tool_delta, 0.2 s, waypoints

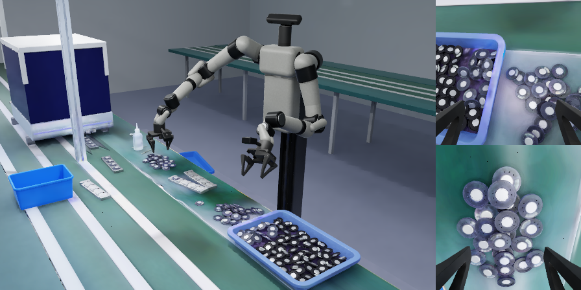R -282 738 1963, 1 100 -1, -87 0 -50, 72. L 130 640 1443, -41 67 -62, -70 20 69, 89. Base. Camera 825, 0 34 94, 100 0 0

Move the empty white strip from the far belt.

R500500500500500500502 L500500500500500500500 B509497504
